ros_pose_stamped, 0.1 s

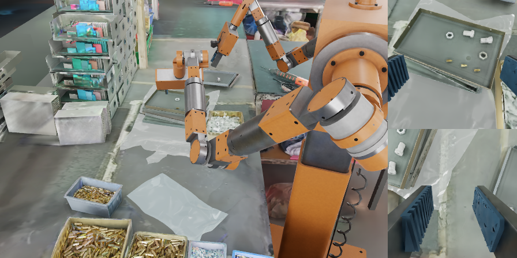R 486 -469 187, 41 15 -90, 34 -94 0, 37. L 533 -190 177, 29 -64 -71, -91 -40 0, 87. Camera 75 867 760, 30 -78 -55, -94 -35 0
right_pose: {position: {x: 0.4860, y: -0.4686, z: 0.1872}, orientation: {x: -0.960, y: -0.169, z: -0.218, w: 0.038}}
right_gripper: {position: 0.0368}
left_pose: {position: {x: 0.5326, y: -0.1899, z: 0.1767}, orientation: {x: 0.775, y: -0.505, z: 0.320, w: 0.206}}
left_gripper: {position: 0.0871}

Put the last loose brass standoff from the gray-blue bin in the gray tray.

right_pose: {position: {x: 0.4860, y: -0.4684, z: 0.1872}, orientation: {x: -0.960, y: -0.169, z: -0.219, w: 0.038}}
right_gripper: {position: 0.0376}
left_pose: {position: {x: 0.5319, y: -0.1889, z: 0.1788}, orientation: {x: 0.775, y: -0.504, z: 0.319, w: 0.207}}
left_gripper: {position: 0.0877}
